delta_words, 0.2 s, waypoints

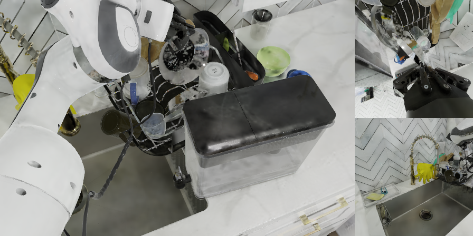R 22 520 599, 58 66 48, -29 -38 88, 5. Camera 832, 0 82 57, 100 1 0

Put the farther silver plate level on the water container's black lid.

R right 11 up 33 near 23 tipnear 11 ccw 5 tipright 8 close 5
